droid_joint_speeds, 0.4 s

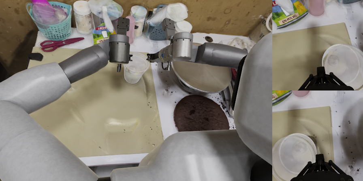R joints 78 24 -93 -92 138 11 -68, 519 -22 141, 51 9 -86, -1 -99 -11, 0. L joints -60 42 71 -101 -117 32 59, 525 110 139, 57 -17 -80, -15 -98 11, 0. Camera 19 206 725, 50 -20 -84, -10 -98 18

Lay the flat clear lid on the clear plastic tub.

[0.00, -0.02, 0.01, 0.05, 0.00, 0.03, 0.02, 1.00, -0.01, -0.02, 0.00, 0.05, 0.01, 0.02, -0.03, 1.00]
